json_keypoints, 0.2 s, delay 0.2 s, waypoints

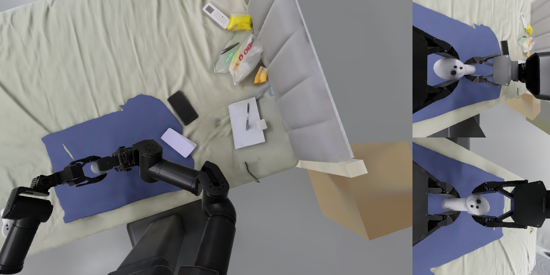R 405 38 103, 0 63 -78, 100 0 0, 35. L 405 89 133, 0 -62 -78, -100 1 0, 59. Camera 331 -357 1195, 5 -1 -100, -32 -95 0
{"right": {"points": [404.6, -37.5, 196.7, 377.8, 38.0, 103.2, 432.5, 37.8, 103.4]}, "left": {"points": [405.6, 163.7, 226.7, 365.5, 89.4, 132.6, 445.0, 89.0, 132.7]}}

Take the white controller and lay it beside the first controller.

{"right": {"points": [405.8, -37.4, 197.6, 396.4, 38.1, 104.3, 416.4, 38.0, 104.3]}, "left": {"points": [404.9, 165.0, 226.2, 385.5, 89.6, 132.9, 424.0, 89.4, 133.1]}}
